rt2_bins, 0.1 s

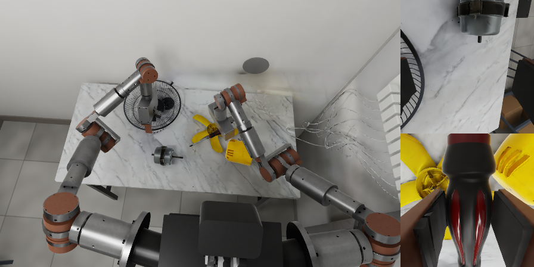R 461 -21 152, 7 -11 -99, -86 -51 0, 31. L 454 292 174, -43 -1 -90, -90 4 43, 71. Camera -24 54 1246, 39 2 -92, 6 -100 1

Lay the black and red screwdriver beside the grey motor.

0 109 135 124 127 128 108 255 128 128 128 128 128 128 1
